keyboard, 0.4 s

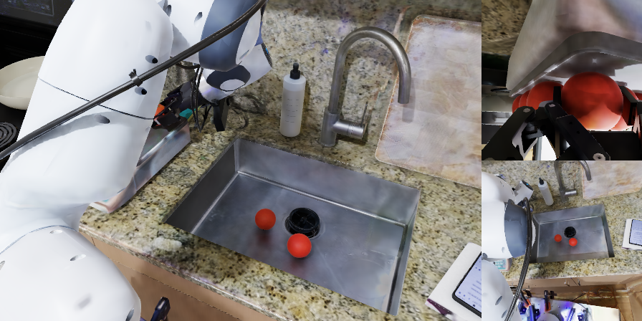R -227 561 877, -83 54 11, -10 5 -99, 57. Camera 825, 0 63 77, 100 0 0

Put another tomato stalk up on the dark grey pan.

> x40
